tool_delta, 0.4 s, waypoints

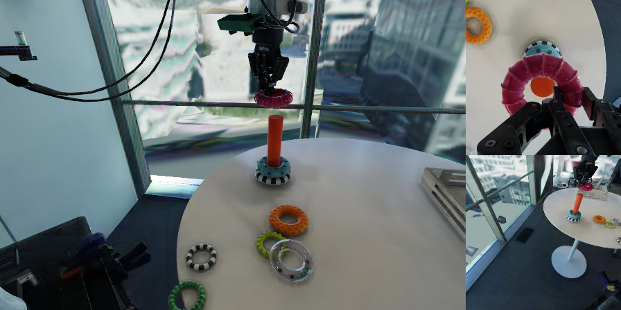R 81 168 653, 0 100 2, -50 -2 86, 28. Camera 428, -1 48 88, 100 3 0

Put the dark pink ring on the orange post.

R497498510502503502473
